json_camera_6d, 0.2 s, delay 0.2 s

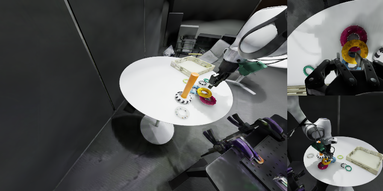R 439 -60 539, 0 69 72, -93 27 -26, 46. Camera 437, 1 -69 -72
{"arm": {"position": [0.439, -0.060, 0.539], "rotation": [0.375, 0.670, -0.641, -0.927, 0.274, -0.256], "gripper": 0.046}}

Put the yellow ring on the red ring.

{"arm": {"position": [0.434, -0.060, 0.545], "rotation": [0.359, 0.675, -0.644, -0.933, 0.257, -0.250], "gripper": 0.046}}
